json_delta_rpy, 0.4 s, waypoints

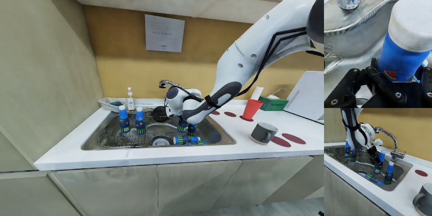R 708 114 -6, 46 -47 -75, -74 -68 -3, 66. Camera 122 382 379, 89 -13 -43, -12 -99 5

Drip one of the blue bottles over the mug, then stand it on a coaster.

{"arm": {"position": {"x": -48.8, "y": -62.5, "z": 83.4}, "rotation": {"roll": 23.9, "pitch": 19.0, "yaw": -8.0}, "grip": 0.30}}
